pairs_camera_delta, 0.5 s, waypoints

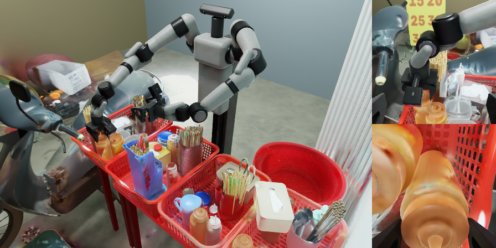R -412 66 1353, 0 83 56, -62 44 -65, 56. L -186 -77 1145, -84 -24 49, 54 -47 70, 89. Camera 983, 0 -83 -56

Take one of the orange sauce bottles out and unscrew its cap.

R: position x=-2 y=-13 z=-7 rotation rx=-0.4 ry=-0.2 rz=+0.3 grip=-41 | L: position x=+0 y=+0 z=+0 rotation rx=-0.1 ry=-0.1 rz=+0.1 grip=+1
